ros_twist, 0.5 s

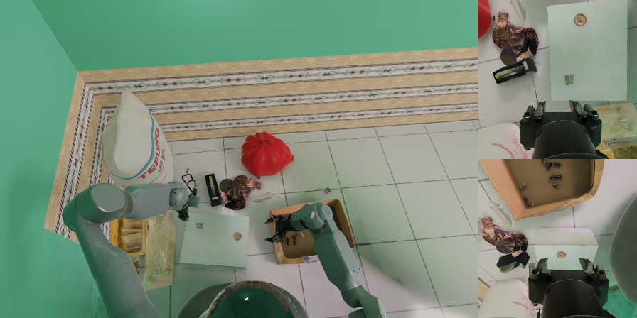R 408 -85 240, 2 54 -84, -100 3 0, 69. L 487 257 223, 12 -1 -99, -99 5 -12, 50. Camera 69 21 1528, 47 1 -88, 4 -100 0

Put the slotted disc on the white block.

finished: true
